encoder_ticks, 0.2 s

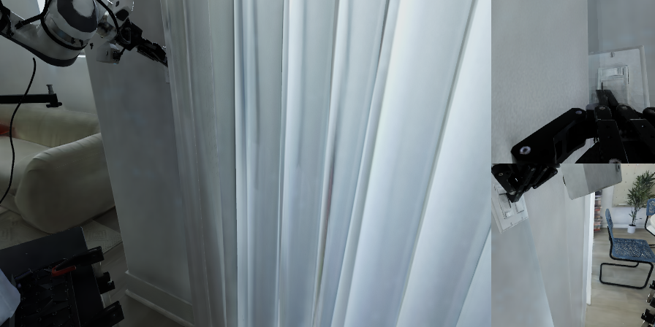R joints -41 -33 74 -135 -3 171 41, 538 353 429, 80 6 -60, -8 100 -1, 0. Camera 188 -580 501, 52 76 -40, 82 -57 -2
1586,1672,2893,510,2017,3996,2513,0

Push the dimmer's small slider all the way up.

1632,1687,2850,501,2017,3995,2491,0
